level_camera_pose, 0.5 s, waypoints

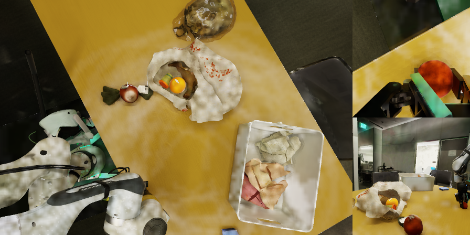R -143 868 -271, -26 97 0, 2 0 100, 41. Camera 886, 1 100 7, 100 -1 0
R464717182474597500502500600041

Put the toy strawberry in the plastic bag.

R465706186475597501498499600001
